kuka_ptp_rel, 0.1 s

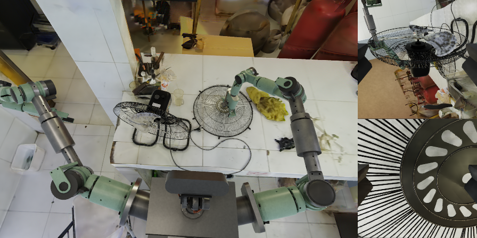R joints 2 77 -32 -43 124 63 -76, 604 -237 52, 0 0 -100, 93 37 0, 75. L joints -24 39 -51 60 -55 132 -100, 330 586 359, -10 -97 -23, 21 21 -95, 75. Camera -114 37 1235, 47 3 -88, 6 -100 0

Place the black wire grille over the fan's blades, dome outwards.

R: PTP_REL {A1 0.46, A2 -0.66, A3 -0.36, A4 -2.07, A5 -0.30, A6 -0.86, A7 1.08}
